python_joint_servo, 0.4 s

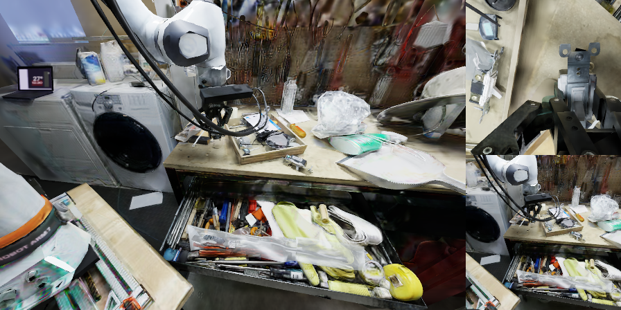R joints -3 1 -8 -135 2 137 -75, 486 -93 77, -3 2 -100, -88 47 3, 31. Camera 103 -462 372, 64 49 -60, 59 -81 -2
arm.servo_j([-0.054, 0.021, -0.138, -2.365, 0.034, 2.391, -1.313])
arm.gripper.move(0.031)

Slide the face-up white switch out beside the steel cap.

arm.servo_j([-0.057, 0.091, -0.142, -2.476, 0.028, 2.597, -1.331])
arm.gripper.move(0.000)
